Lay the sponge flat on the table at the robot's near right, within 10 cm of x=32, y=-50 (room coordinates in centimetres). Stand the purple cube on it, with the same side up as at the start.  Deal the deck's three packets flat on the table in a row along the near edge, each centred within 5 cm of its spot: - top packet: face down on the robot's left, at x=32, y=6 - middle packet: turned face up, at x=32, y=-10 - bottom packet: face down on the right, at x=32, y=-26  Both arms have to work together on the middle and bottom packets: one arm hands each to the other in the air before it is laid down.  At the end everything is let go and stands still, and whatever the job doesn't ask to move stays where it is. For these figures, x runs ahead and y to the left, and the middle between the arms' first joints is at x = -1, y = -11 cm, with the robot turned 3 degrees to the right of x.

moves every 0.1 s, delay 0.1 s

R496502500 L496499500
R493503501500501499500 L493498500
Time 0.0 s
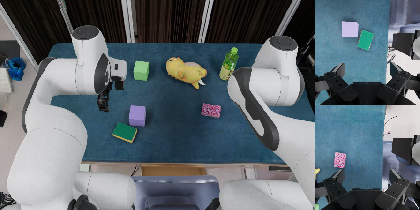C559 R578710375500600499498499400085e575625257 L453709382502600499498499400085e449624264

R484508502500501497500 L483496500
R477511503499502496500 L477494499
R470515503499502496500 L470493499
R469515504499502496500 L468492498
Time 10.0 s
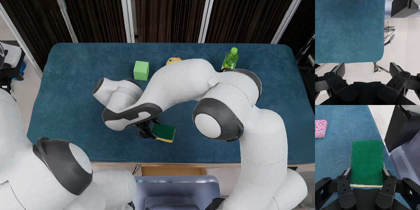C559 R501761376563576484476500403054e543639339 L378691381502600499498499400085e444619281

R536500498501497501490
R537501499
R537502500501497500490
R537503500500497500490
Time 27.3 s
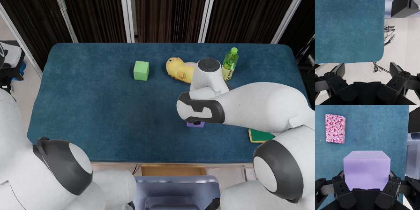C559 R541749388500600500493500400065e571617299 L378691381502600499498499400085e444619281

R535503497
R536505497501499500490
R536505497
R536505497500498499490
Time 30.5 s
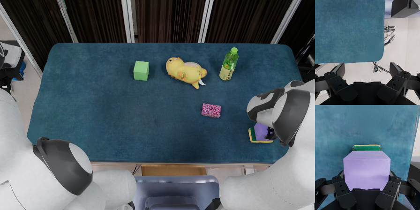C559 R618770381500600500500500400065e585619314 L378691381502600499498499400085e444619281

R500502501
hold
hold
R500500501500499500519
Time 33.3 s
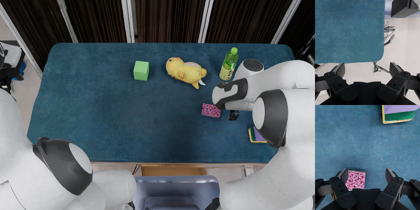C559 R580767403500600500489500401071e577621322 L378691381502600499498499400085e444619281

R474508516
R484505510500501499500
R488504508500502499500
R490504508
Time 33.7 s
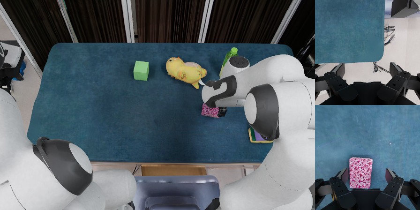C559 R571770409500600500486500401071e574624329 L378691381502600499498499400085e444619281

R487506509
R489505507500501500500
R494504504
R496503504
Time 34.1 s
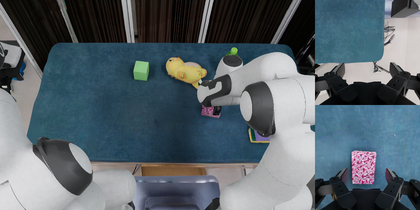C559 R566772412500600500484500401071e573626332 L378691381502600499498499400085e444619281

R494504504
R494504504
R496503503
R498504502
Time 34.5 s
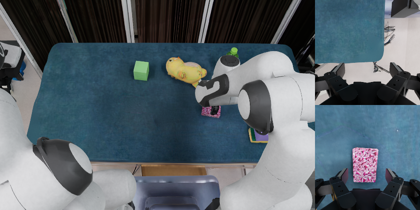C559 R564774413500600500484500401071e572627334 L378691381502600499498499400085e444619281

R498505502
R499504501
hold
hold
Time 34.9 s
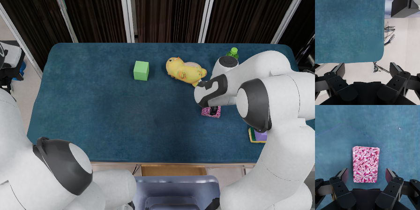C559 R563775413500600500484500401071e572628336 L378691381502600499498499400085e444619281

hold
R500504501500502500500
R500510502500503500500
R500515502
R500515502
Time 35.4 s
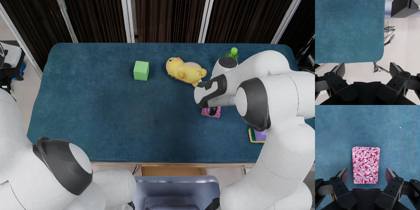C559 R563778414500600500481500402071e571629337 L378691381502600499498499400085e444619281

R500510501
R500507501
R500507501
R500508501
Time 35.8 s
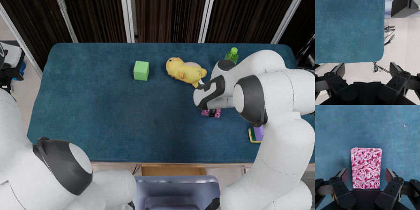C559 R564782414500600500481500402071e571631341 L378691381502600499498499400085e444619281

R500508500
R500507500
R500504501
R500502501
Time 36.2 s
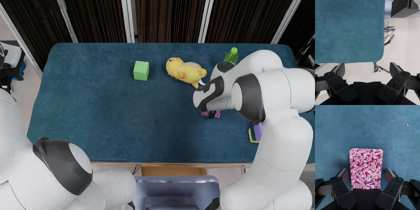C559 R564785414500600500481500402071e571633343 L378691381502600499498499400085e444619281

hold
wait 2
R500502500
R500504500
R500506500
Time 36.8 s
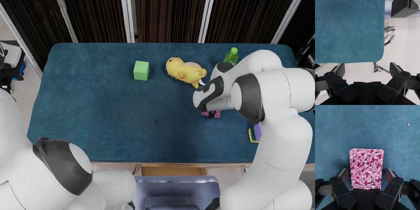C559 R563785414500600500481500402071e571633343 L378691381502600499498499400085e444619281

R501506500
R501505501
R500505501
R500500500
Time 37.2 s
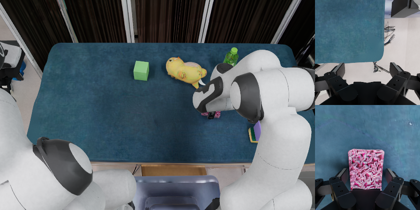C559 R564787414500600500481500402071e571634344 L378691381502600499498499400085e444619281

hold
R500499500
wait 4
R501493500
R501486500
R501488499
R500495498
R500503499
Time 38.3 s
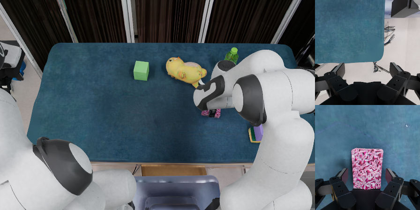C559 R564782414500600500481500402071e571632341 L378691381502600499498499400085e444619281

R500502500
R500500501500501500469
R500500500500501500469
R500500500500500500473
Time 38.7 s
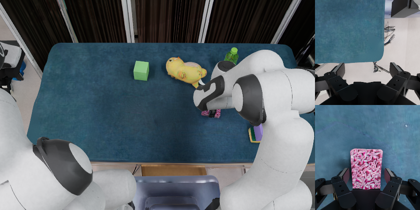C559 R564783414500600500480500402063e571632342 L378691381502600499498499400085e444619281

R500500500500500500482
R500501500500500500487
R500501500500500500487
R500501500500500500487
hold
R500497500
R500493500
R496486498
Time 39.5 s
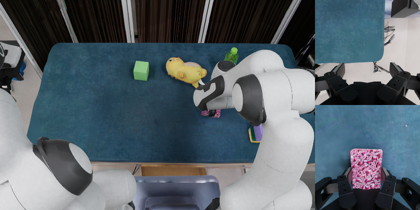C559 R564783414500600500481500402053e571631341 L378691381502600499498499400085e444619281

R492481496
R483484492
R477489490500498499490
R472495487
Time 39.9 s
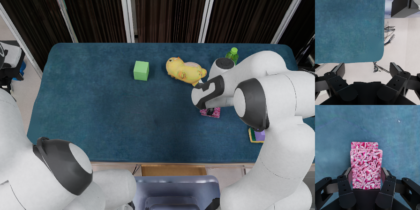C559 R559777412500600500481500402053e570629337 L378691381502600499498499400085e444619281

R470497487500498500490
R469498487
R470499488500498500490
R469498487
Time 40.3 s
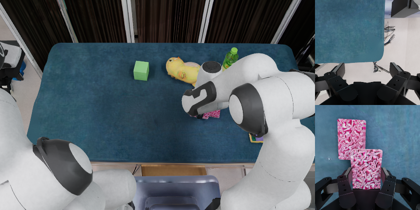C559 R547777407500600500484500401053e566628334 L378691381502600499498499400085e444619281

R469498487501498500490
R469498487
R469499487501498500490
R469499487500497500490
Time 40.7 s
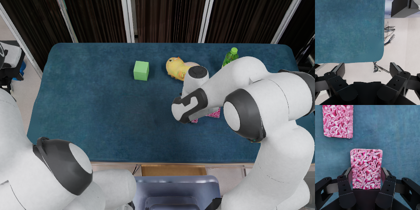C559 R533777402500600500487500401053e562627333 L378691381502600499498499400085e444619281

R469499488
R470499489500498500490
R469499488
R469499488500498499490
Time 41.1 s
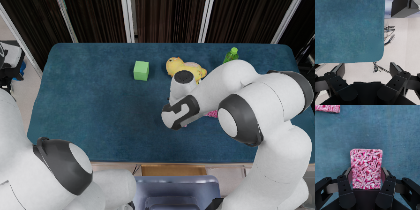C559 R520777397500600500490500400053e558628331 L378691381502600499498499400085e444619281

R469499488
R469500489500498499490
R469500488
R469499488500498500490
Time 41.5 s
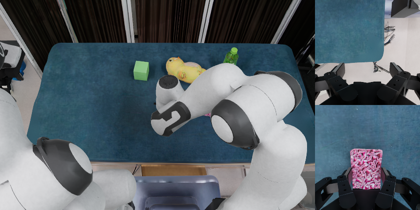C559 R507777391501600500493501400053e553629331 L378691381502600499498499400085e444619281

R469499488
R470499489500498500490
R469500489500497499490
R469499489
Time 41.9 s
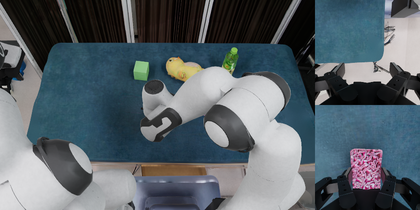C559 R494777386500600501496501400053e549630330 L378691381502600499498499400085e444619281

R468499488500498500490
R469499488
R472500489500498500490
R482499494
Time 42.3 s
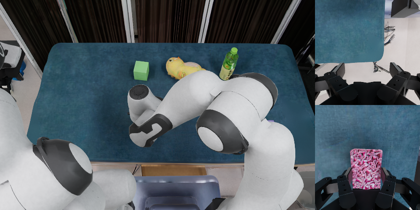C559 R481778381500600500499500400053e544632330 L378691381502600499498499400085e444619281

R486502496
R489504497
R486506495500499499490
R490502497
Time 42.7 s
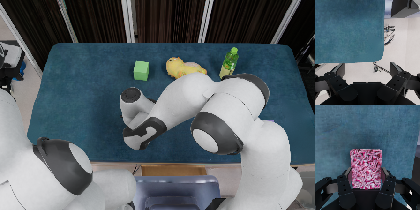C559 R475779378500600500500500400053e541634330 L378691381502600499498499400085e444619281

R496503500
R499505501
R497507499
R495506500
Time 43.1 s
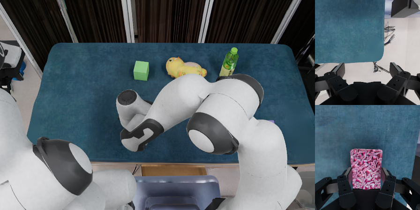C559 R473782377501600500501500400053e539636331 L378691381502600499498499400085e444619281

R497502501
R499503501
R500505501
R500505501
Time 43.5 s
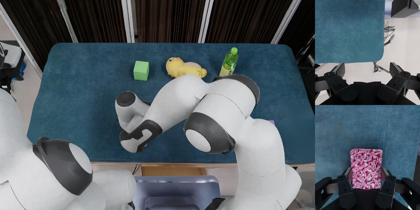C559 R472784377501600500501500400053e537637332 L378691381502600499498499400085e444619281

R500502501
hold
hold
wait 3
R500499501500499500518
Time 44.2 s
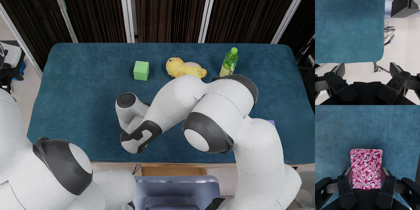C559 R472785377501600500501500400053e537638333 L378691381502600499498499400085e444619281

R500499501500499500518
R500499500500500500517
R500500500500500500509
R500496499
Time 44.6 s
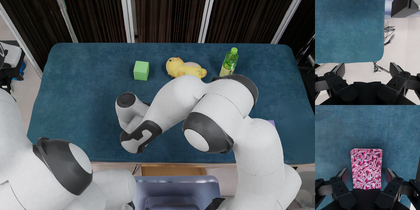C559 R472785378501600500501500400071e537638332 L378691381502600499498499400085e444619281

R500491500
R503481501
R506474502
R516466505499501500500
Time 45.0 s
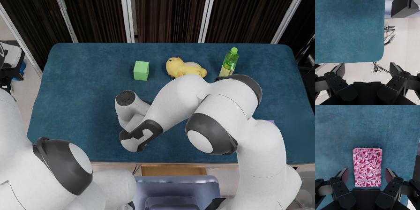C559 R472780378501600501501501400071e539635330 L378691381502600499498499400085e444619281

R523463507
R531466511499502500500
R533472512
R533484513500502500500
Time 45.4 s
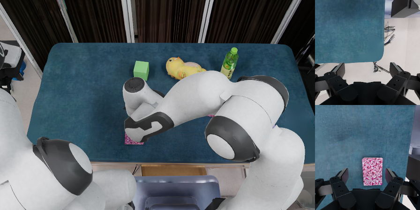C559 R482765382501600501499501400071e549627324 L378691381502600499498499400085e444619281

R532490513
R531497512500502501500
R530499512
R531500513500502501500
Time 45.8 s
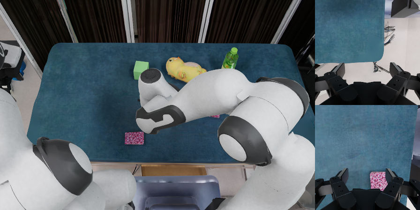C559 R496761388501600501496501400071e555624321 L378691381502600499498499400085e444619281

R530500513
R530501513500502500500
R530502513
R530505513500502501500
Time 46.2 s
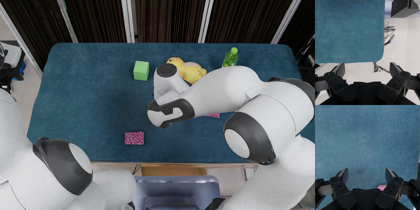C559 R509762393501600501493501400071e559623321 L378691381502600499498499400085e444619281

R530505513500503501500
R530507513
R529508513500502500500
R528509514
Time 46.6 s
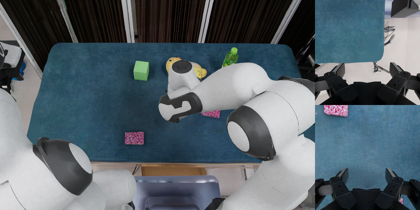C559 R521764399501600500489500401071e562623322 L378691381502600499498499400085e444619281

R529510514500502500500
R529509514
R529509514500502501500
R529509514
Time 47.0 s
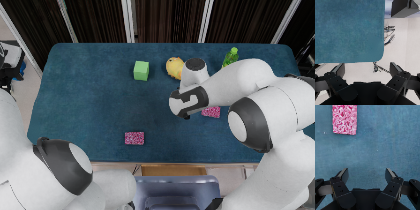C559 R534767404501600500486500401071e564624326 L378691381502600499498499400085e444619281

R529509515500502501500
R529509514
R527508514500502500500
R517505509
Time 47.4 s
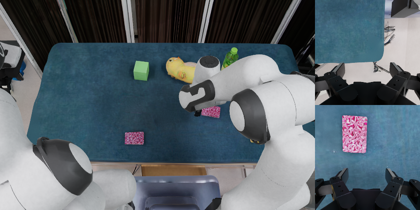C559 R547771409501600500483500401071e566625330 L378691381502600499498499400085e444619281

R513505508
R512506507500501500500
R516507508
R512505507
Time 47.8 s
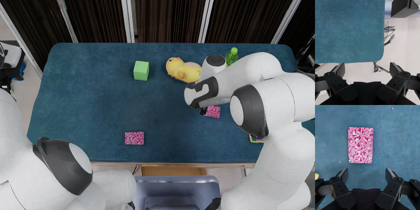C559 R553773412501600500482500402071e567627333 L378691381502600499498499400085e444619281

R506504505
R505505504
R507506504501501501500
R506506504
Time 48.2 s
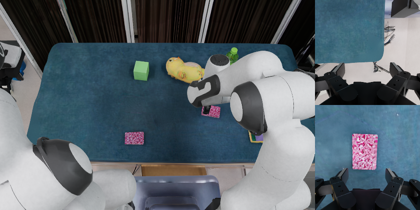C559 R557774414501600500481500402071e568628335 L378691381502600499498499400085e444619281

R504504503
R503506502
R502507502
R501505502
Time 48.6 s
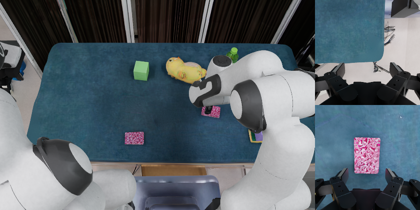C559 R559776415501600501481501402071e568629337 L378691381502600499498499400085e444619281

R500502501
hold
hold
hold
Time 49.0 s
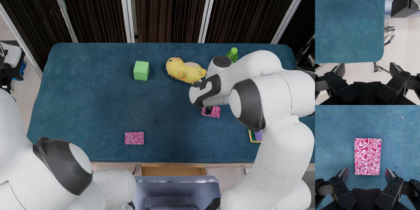C559 R559777415501600501481501402071e568629338 L378691381502600499498499400085e444619281

R500504500500501500500
R500508500499502500500
R500512500
R500512502
R500509502
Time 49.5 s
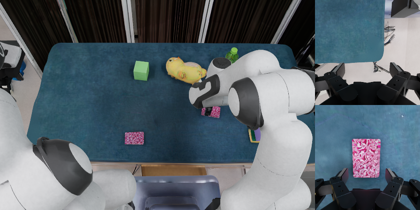C559 R559780415501600500479500402071e568631340 L378691381502600499498499400085e444619281

R500508501
R499508501
R499508501
R499508501
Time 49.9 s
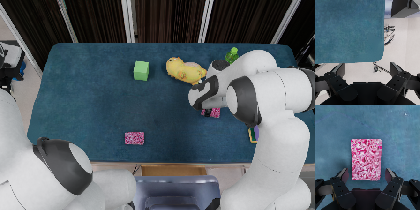C559 R559783415501600500479500402071e567632342 L378691381502600499498499400085e444619281

R500504502
R500502502
hold
hold
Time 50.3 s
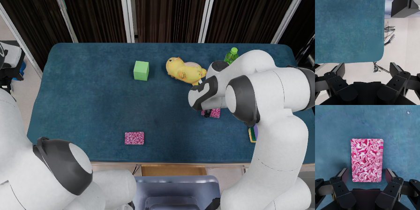C559 R559784415501600500479500402071e567633343 L378691381502600499498499400085e444619281

hold
hold
R500500500500501500469
R500500500501501500469
R500500500501500500473
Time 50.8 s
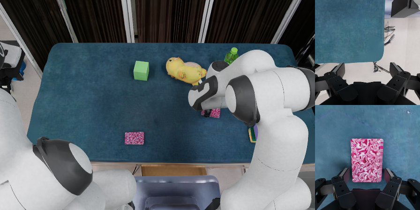C559 R559785415501600500478500402062e567633343 L378691381502600499498499400085e444619281

R500500500500500500482
R500500499500500500488
R500500499500500500488
R500500499500500500488
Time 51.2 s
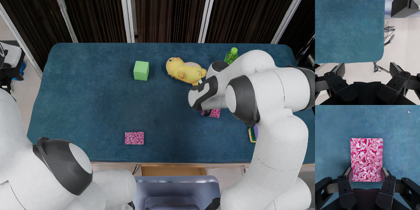C559 R559784415500600500478501402052e567633343 L378691381502600499498499400085e444619281

hold
R500496500 L504501501500500499495
R500492500 L508502501500500497495
R497481498500500502490 L518505501500500493500
R495474497500500505490 L524507501500500491500
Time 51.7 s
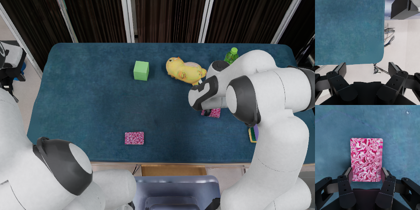C559 R559783415500600500478500402052e568632341 L381692381505600499498499400080e444619281

R489469493501499511490 L531509501500500489500
R486470491501498514490 L534509502501500488500
R481472487502497518490 L536509501501499487500
R477472487502497520490 L535509501501499487500
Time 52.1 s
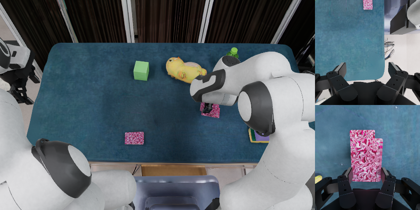C559 R554771412485599502480499402052e572626332 L393696381521598499498499400080e443619281

R477472487502498521490 L535509501500500487500
R478472488502498520490 L535508502500500488500
R478471488503498520490 L535508502500500488500
R478471488503498520490 L535509502501499487500
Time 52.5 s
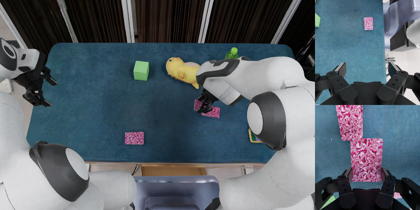C559 R544760407458591503484496401052e574621322 L408700382538592498498499400080e442619280

R479471487502497520490 L535509502501499487500
R479472488502497520490 L535509502501499487500
R479472488503498520490 L536509502500500487500
R479472488503498519490 L535509502500500487500
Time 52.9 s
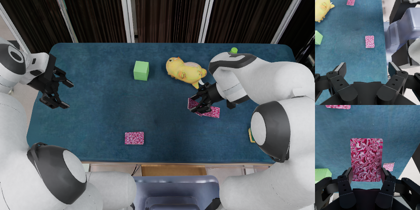C559 R535749401434575503489494401052e574619315 L422703382554584499499499400080e441619279

R479471487503498519490 L534509502501500488500
R479470488502498520490 L534509503501499488500
R480471488502498520490 L534510503501499487500
R480471488503498519490 L534509503501500487500
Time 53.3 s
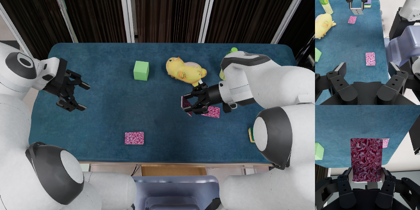C559 R526737396415553503493495400052e574618311 L437707383569573499499500400080e440619280

R480471489503498519490 L533509503500500487500
R480471487503498520490 L534509503500499488500
R481471488502498520490 L534510503501499488500
R480472489502499520490 L534510503501499488500
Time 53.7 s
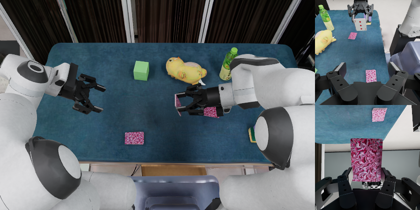C559 R517725391404528501498497400052e575618310 L451711383581559499500499400080e438619283

R482475490502498517490 L534510503500499487500
R484478491502499515490 L534510504500499487500
R489484495502499510490 L534509504501499487500
R492489497502500507490 L534509504501500487500
